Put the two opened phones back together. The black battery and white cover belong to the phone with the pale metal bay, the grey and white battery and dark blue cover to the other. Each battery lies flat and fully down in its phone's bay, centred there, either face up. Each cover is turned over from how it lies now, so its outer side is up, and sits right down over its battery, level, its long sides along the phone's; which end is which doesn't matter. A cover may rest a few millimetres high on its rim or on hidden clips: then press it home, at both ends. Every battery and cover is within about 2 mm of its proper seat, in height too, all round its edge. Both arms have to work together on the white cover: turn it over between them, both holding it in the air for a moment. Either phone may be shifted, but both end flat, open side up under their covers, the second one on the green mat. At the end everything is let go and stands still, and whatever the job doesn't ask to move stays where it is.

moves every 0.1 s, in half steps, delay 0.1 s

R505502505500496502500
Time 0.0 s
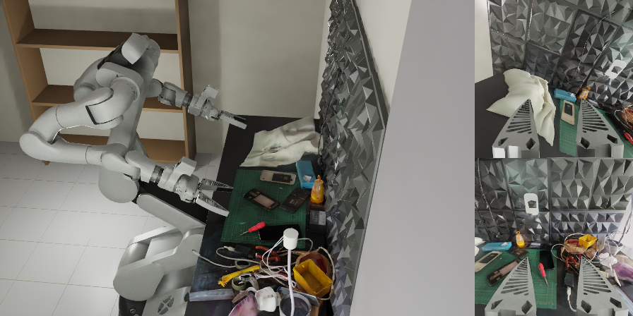C534 R500767579592538491491497400119e342723614 L515765706592538489503466406119e350722708

R508504510499494504500
R519506525500486510493
R526508535499480514494
R539506544498474516492
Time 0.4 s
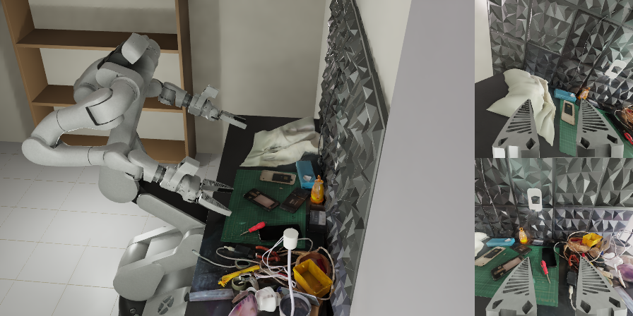C534 R502770582590545498500496400112e348732608 L515765706592538489503466406119e350722708

R545508550500472518495
R549504551497470520491
R552500550496470517494
R555498546497468512490
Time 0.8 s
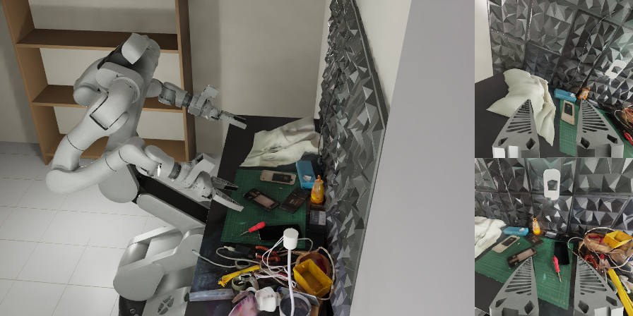C534 R509774593580558515521497402100e368751590 L515765706592538489503466406119e350722708

R537494524498482510493
R532502520494484515500e615466306
R542518529490478522490e646440289
R557524535488468526490e685426292
